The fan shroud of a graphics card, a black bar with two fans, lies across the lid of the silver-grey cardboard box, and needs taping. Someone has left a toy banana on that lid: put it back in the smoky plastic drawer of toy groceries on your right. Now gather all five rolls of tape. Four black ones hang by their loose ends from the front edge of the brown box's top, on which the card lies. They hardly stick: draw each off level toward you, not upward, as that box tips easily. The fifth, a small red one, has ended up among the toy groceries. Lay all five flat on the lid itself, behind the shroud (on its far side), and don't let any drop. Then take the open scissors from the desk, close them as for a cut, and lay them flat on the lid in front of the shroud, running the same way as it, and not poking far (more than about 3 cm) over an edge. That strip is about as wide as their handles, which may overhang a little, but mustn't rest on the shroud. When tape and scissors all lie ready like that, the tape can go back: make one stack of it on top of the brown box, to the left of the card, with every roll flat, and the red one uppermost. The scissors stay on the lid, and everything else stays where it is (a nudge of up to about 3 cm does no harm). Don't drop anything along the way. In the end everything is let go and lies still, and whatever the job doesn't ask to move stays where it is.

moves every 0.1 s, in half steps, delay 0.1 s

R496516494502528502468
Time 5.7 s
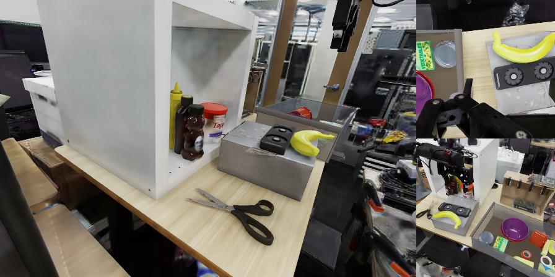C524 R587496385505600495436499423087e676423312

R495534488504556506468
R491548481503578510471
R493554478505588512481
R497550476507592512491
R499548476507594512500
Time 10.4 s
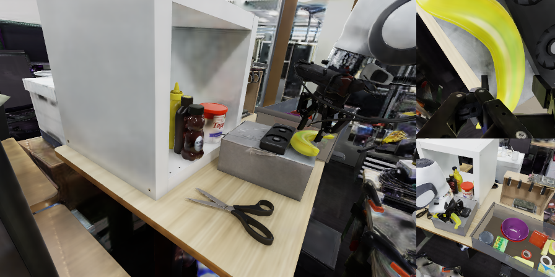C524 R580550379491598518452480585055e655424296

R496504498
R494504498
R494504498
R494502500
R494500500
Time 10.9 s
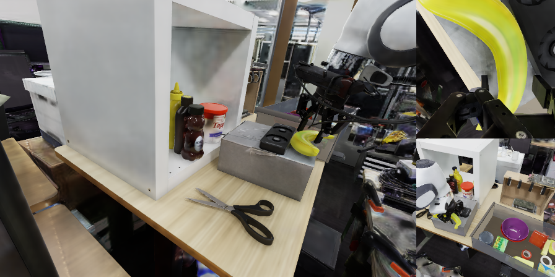C524 R580551379491598517450481585055e655423297

R494498500
R496498500
hold
hold
hold
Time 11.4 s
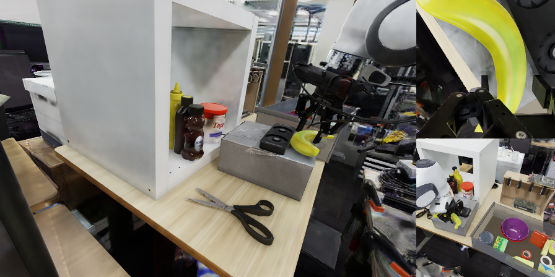C524 R579551379491598517450481584055e654423298

hold
R500500500500500500460
R500500500500500500460
R500500500500500500460
R500500500500500500460
R500500500500500500466
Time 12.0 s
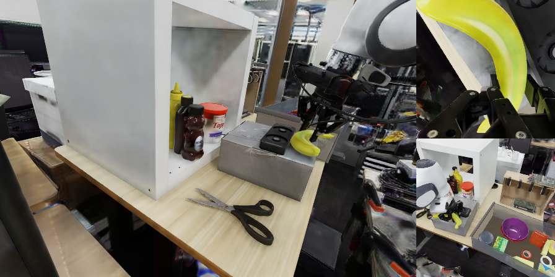C524 R579551379491598517450481584033e654423298

R502500500500500500468
R502500500500500500468
R502500500500500500468
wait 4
R504452502
R508406506
R526374532498508502490
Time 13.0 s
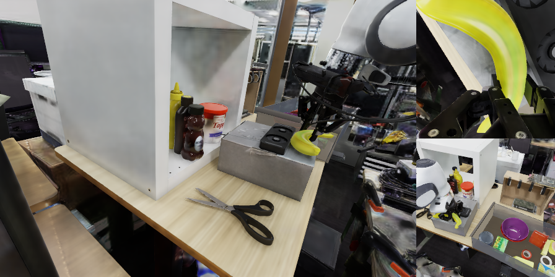C524 R579549379491598516450482585031e655424296

R545356557500512502490
R562392574502518502490
R570432578500520500490
R572470576498520498490
R555490555496516496490
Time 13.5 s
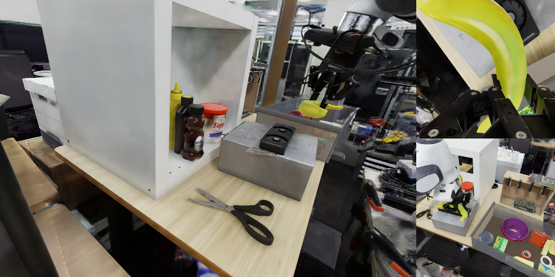C524 R585530390488598517459480589031e659429286

R553494557494516496490
R549494561492516498490
R554494573492518500490
R543496560494514498490e462476540
R544498565494516498490e459474548
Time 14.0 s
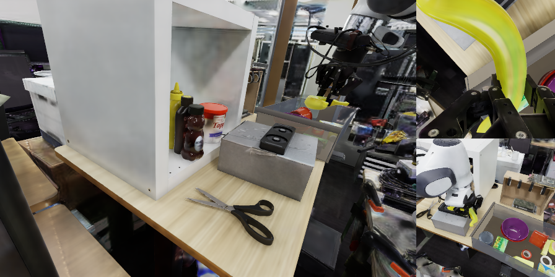C524 R595529401489598516469481593031e654427289

R544498569494518498490
R550496579494520500490
R540496566496514500490
R542498570496514500490
R546500575496516500490
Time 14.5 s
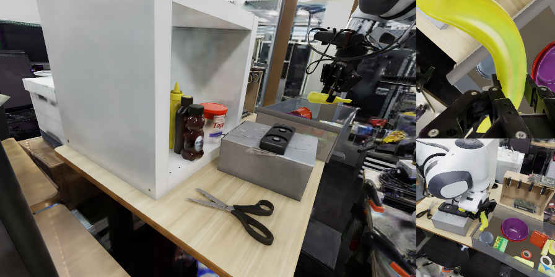C524 R604528413489598514480484597031e647423297

R551498583496518500490
R542500570496516498490
R542506574496516500490
R544512577496516500490
R549514585496520500490
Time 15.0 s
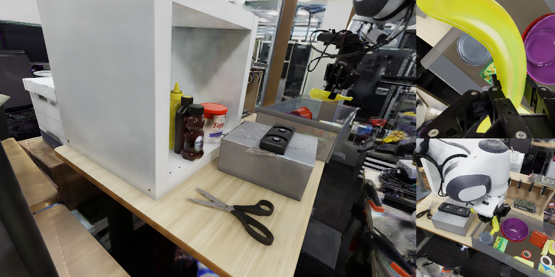C524 R612528425489598513491486599031e644420307

R540514568496516498490
R533538558496512498490
R523562547496510498490
R520570537496510498490
R515584527498506496490
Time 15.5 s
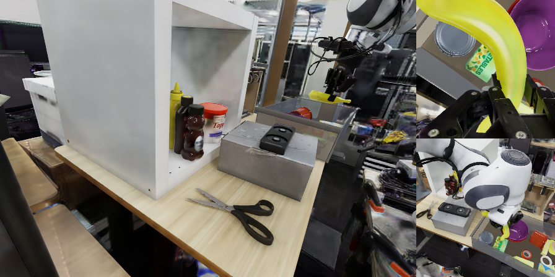C524 R619533435489599513500487599031e643417320

R509592519
R503588510
R502594502
R498596498
R496586496
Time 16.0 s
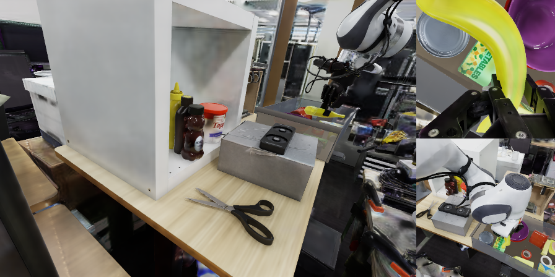C524 R621548438489599512503488599031e643417335

R492580494
R490570495
R490558495
R490550495
R490542495
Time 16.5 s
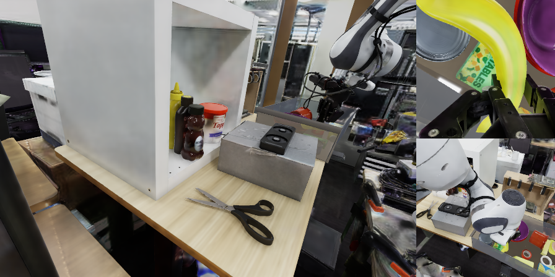C524 R622561438490599512502489599031e643419346

R488534495
R488530495
R488524495
R488522495
R488522495
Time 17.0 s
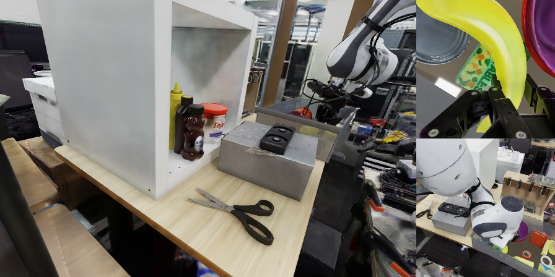C524 R622567438491599512502489599031e643420352

R486522495
R486516495
R486512495
R486508493
R486508493
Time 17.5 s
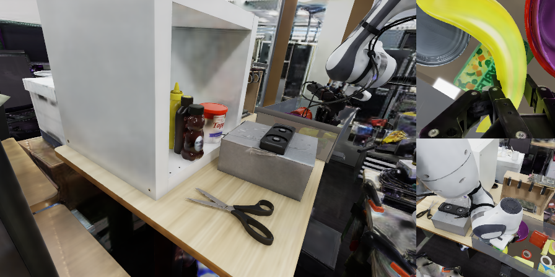C524 R622569438491599512502488599031e643421354

R486508493
R486508493
R488508493
R492508492
R496508492
R498508492
R498508492
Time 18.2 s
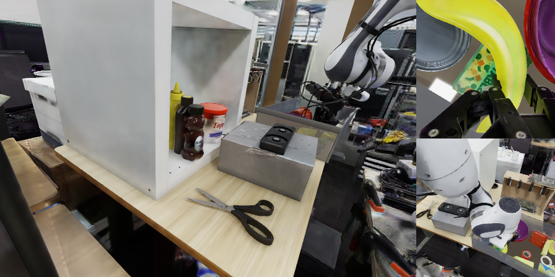C524 R621569438491599513501487599031e643421355

R498508492
R500508492
R500508492
R500508492
R500508492
R500508492
R500508492
R500508492496502500514
R500508492496502500512
R500508492496502500512
R500504496498502500506
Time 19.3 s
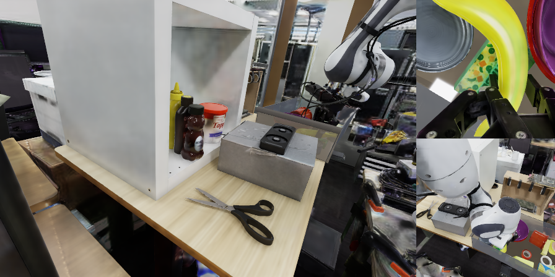C524 R621570437491599512501488599040e643421355

R502492506
R502488508
R502488508
R502488508
R502488508
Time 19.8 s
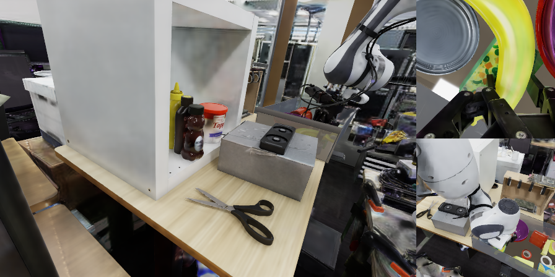C524 R620571436491599511502489599043e642421356

R502490506
R502490504
R504494502
R504496500
R504498498
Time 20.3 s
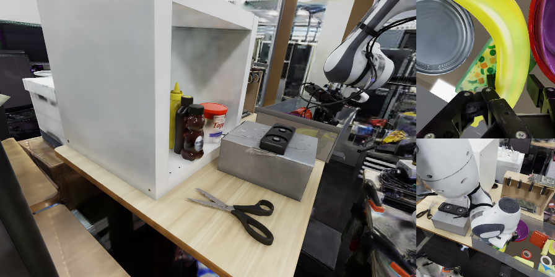C524 R620570438491599512502488599043e642421355

R504500496
R504502496
R504502496
R504502496
R502502496
R502502494
R500502494
R500502496
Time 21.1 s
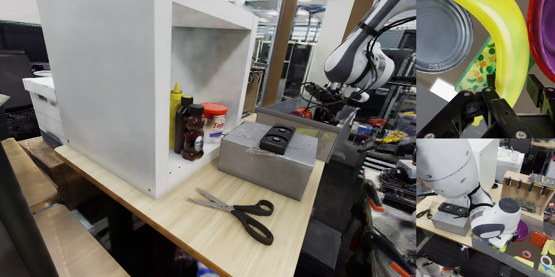C524 R621570438491599512502488599043e643421355

hold
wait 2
R500468498
R502438498
R504394498500498500500
R504360500
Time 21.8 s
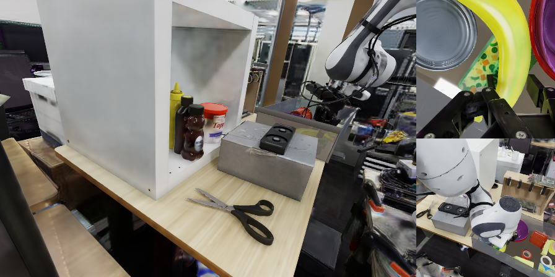C524 R621567437491599511502489599043e643420351

R511374513506472498500
R519400523510448497500
R524444531510426495500
R524480537508414492500
R520500543508408492500
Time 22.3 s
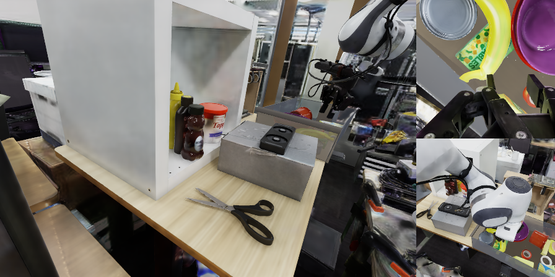C524 R625548439491599513477486596043e644417335

R513508547508406492500
R509512549506406494500
R507512548506404494500
R505512550506404492500
R507512550508404492500
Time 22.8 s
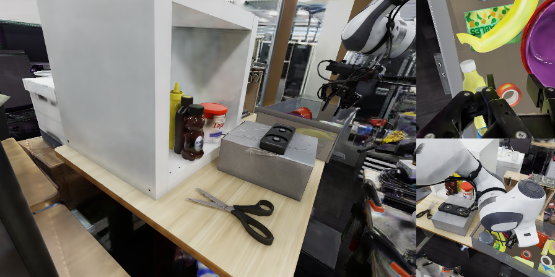C524 R630547443489599512428484568043e646417338

R505512550508404492500
R507512548508404492500
R507512548508404492500
R507512548508404492500
R509512551508404492500
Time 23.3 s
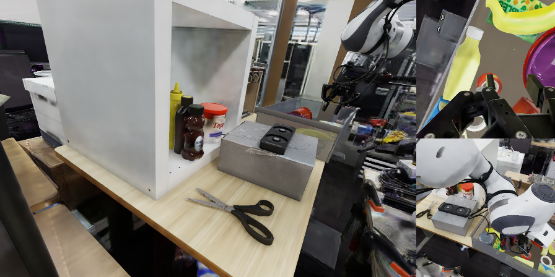C524 R634548448488599511402487516043e647418344

R511514553508404492500
R513514553508404492500
R515514555508406492500
R519514557508406492500
R521514559508404492500
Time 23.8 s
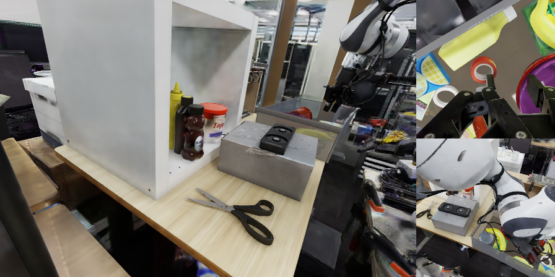C524 R637548454488599510409493459043e647419350

R523516561508406492500
R522516563508406492500
R515516551506434494500
R506516540504460496500
R496514528502478500500
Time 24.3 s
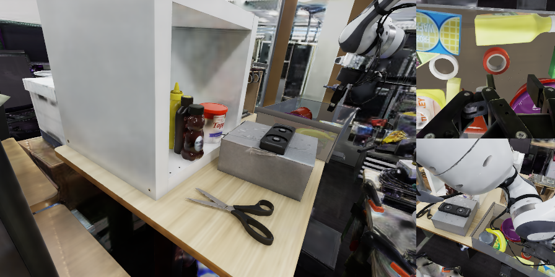C524 R642548460488599508440500420043e648421356

R493512522500486500500
R493510520500490500500
R493510522502492502500
R493510520
R493510514
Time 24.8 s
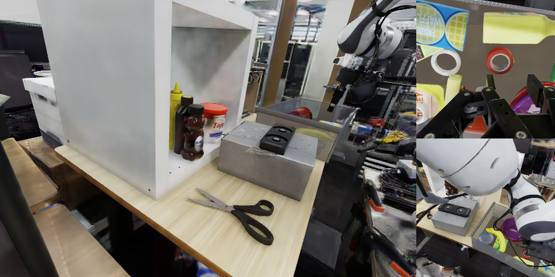C524 R643549462489599507446500416043e648422358

R493506510
R494502506
R494498502
R496496500
hold
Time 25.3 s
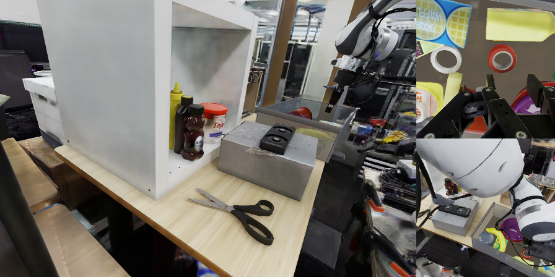C524 R642550464488599507448499415043e648423360

hold
hold
hold
R502498498
R500498496
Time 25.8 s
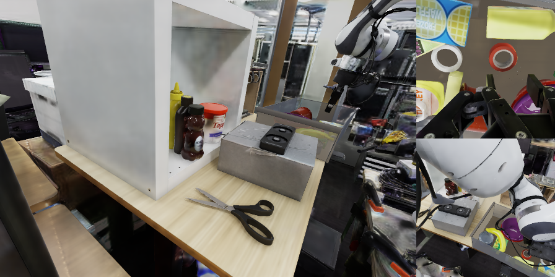C524 R642550464487599508447500415043e648423360

R500498496
R500498494
R500498494
R496530496500500498521
R492560498500500498521
R490578499498500500518
R490592503498502500509
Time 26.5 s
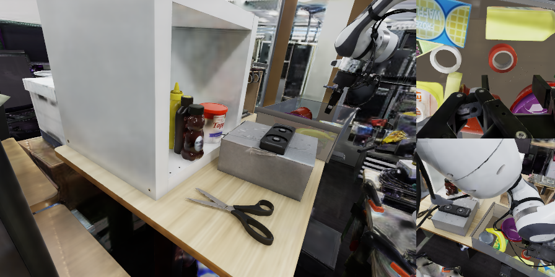C524 R641553463488599509447501415059e648423361

R489592509
R491584512
R491574514
R491560514
R491550514
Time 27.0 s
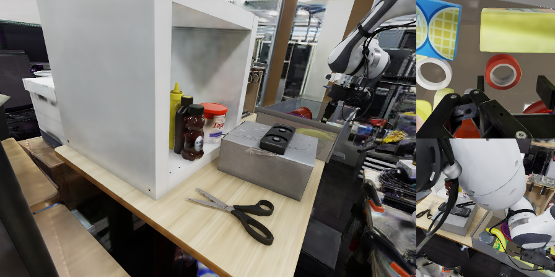C524 R640566463488599508446501416064e648427369

R493536516
R493530516
R495528516
R493530518
R495530518
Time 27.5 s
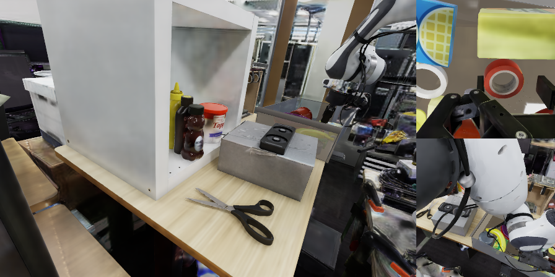C524 R639571462488599508446501416064e648429372

R493532518
R493532518
R495526518
R495520518
R495516518
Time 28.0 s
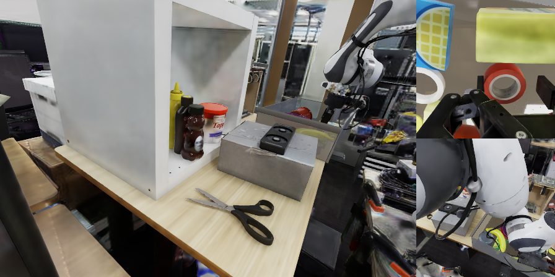C524 R639574463488599508446501416064e648430374

R495514518
R495514516
R497512514
R497510510
R498506504
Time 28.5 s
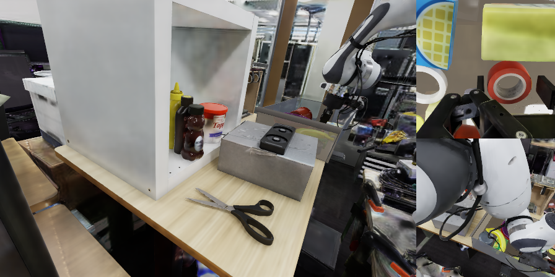C524 R639575464488599508446501416064e648431376

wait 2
R498496496
R500496496
R500496496
R502496496
R502496496
R502496496
R502496496
R502496496
R502496496500500500460
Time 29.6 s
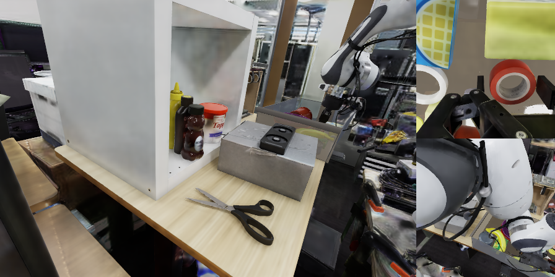C524 R638576465488599508447500415064e648432377

R502496496500500500460
R502496496498500500460
R500498494498498500460
R500500494498498500460
R500500496498498500460
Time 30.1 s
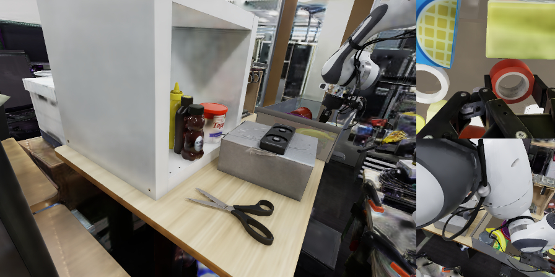C524 R638576465488599508447500415048e648432377

R500500496500500500460
hold
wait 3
R500468500
R500436502
R500390500
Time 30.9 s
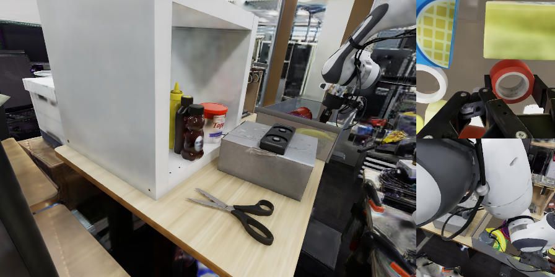C524 R638575465487599508447500415048e648431375

R500358498
R498338494
R495332490
R470348472498506496490
R448368457498510496490
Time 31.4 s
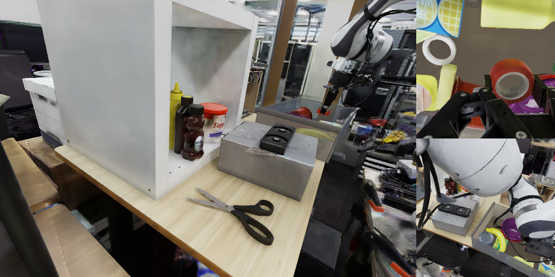C524 R637549464486599508448499415048e648423360

R415412437498512494490
R392452420500514494490
R381484407500516494490
R379498403500516494490
R383502407500518494490
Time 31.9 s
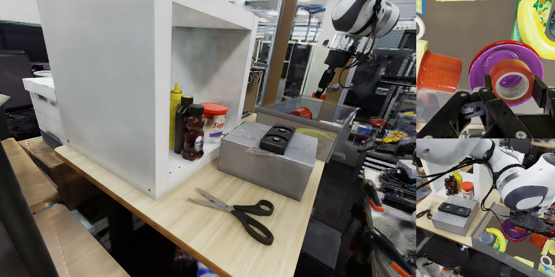C524 R618534451486599507443498418048e645418342

R385498413504518494490
R384496419506518496490
R382496421506518496490
R378496423508520498490
R376496423508520498490
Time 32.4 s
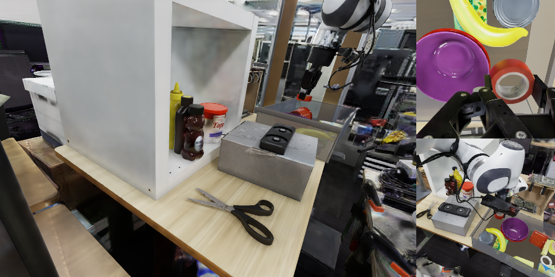C524 R594534433489599506436498423048e642417331

R374496425508520500490e496500472
R372494425506520500490e495502482
R370494427506520502490
R370496429506518500490
R371502435506518500490
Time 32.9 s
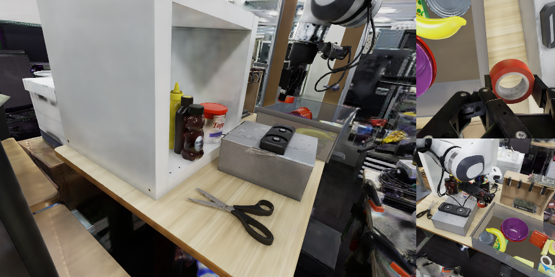C524 R571534414490599507429498429048e641417325

R371506443506516500490
R388532468506512500490
R400556490506510502490
R421578512502508502490
R433592524500506504490
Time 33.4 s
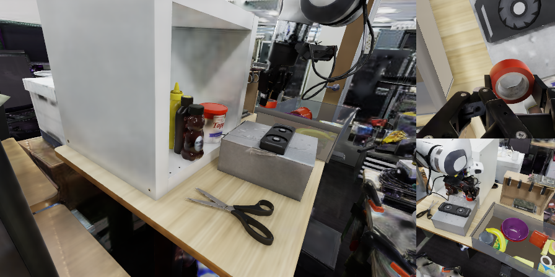C524 R554537402493599511425502434048e638418326

R444584527498504504490
R450574527498504506490
R456554526500502506490
R459536522502502506490
R463520520502502506490
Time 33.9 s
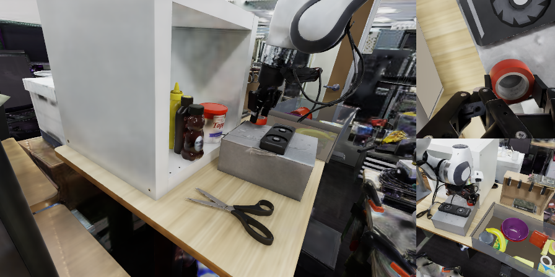C524 R550551403494599510424502435048e632419340

R465508516502502506490
R469502516502502506490
R471502514502502506490
R471502514502502506490
R471502514502502506490
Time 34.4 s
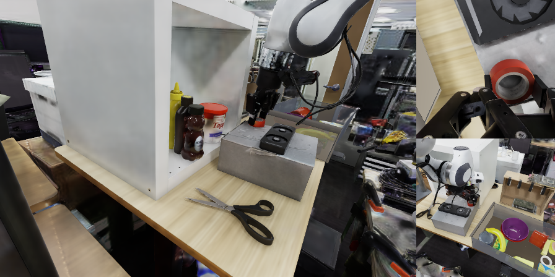C524 R549552404493599510424501435048e631420343

R475502513
R481504509
R490502505
R496502502
hold
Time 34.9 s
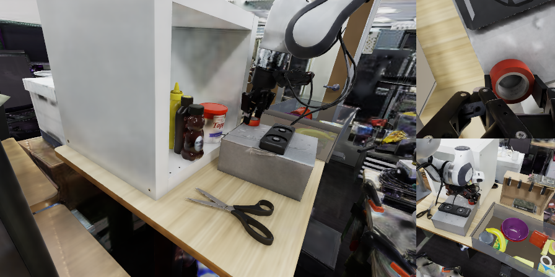C524 R545553406491599511423500436048e631421345

R502500496
R504500496
R504500496
R504500496
R504500496
R504500496
R504500496
R504500496
R504500496500500498514
R504500496500500498511
R504500496500500498511
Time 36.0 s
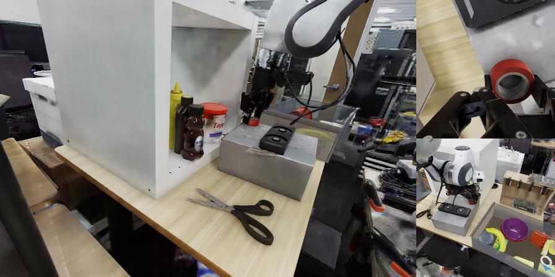C524 R545553406491599511423500436051e630421346

R504500498500500500506
R502496502
R500496504
R500494504
R500494504
R500494504
R500496504
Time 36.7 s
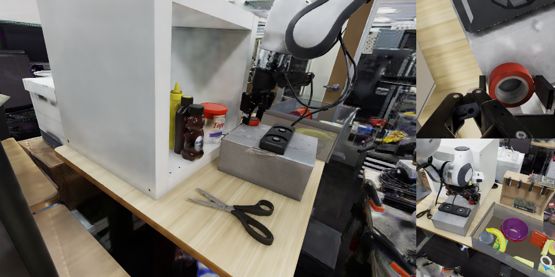C524 R545553405491599511424500436060e630421345

hold
hold
hold
hold
hold
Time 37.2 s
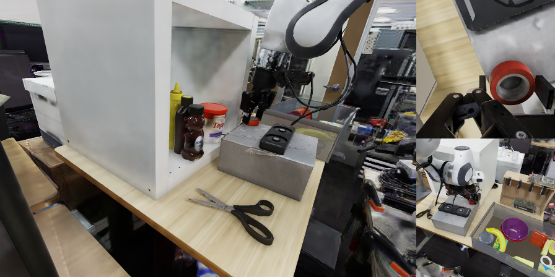C524 R545553406491599511423500436060e631420344

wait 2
R508472498
R518444499
R543418518502496502500
R570400538506492502500
R594410565508488506500
R610426582508484508500
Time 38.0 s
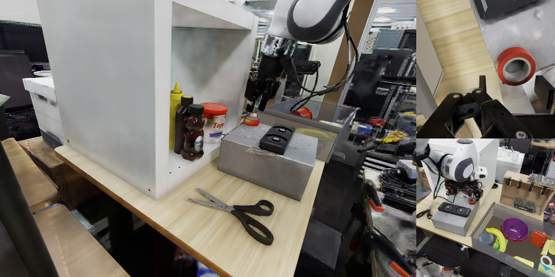C524 R548542410486598511424497435060e634419337

R609444596507482510500
R600456602507482512500
R582466611509484513500
R565470618511484515500
R545472631513486515500
